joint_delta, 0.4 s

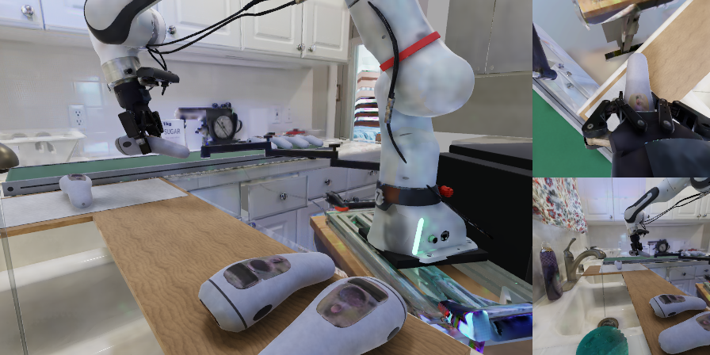R joints -9 28 -17 -90 7 98 -9, 550 -230 129, -29 12 -95, 32 95 2, 62. Camera 400 591 237, -16 -96 -22, -99 17 0

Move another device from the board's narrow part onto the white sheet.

R456564473597583444661460
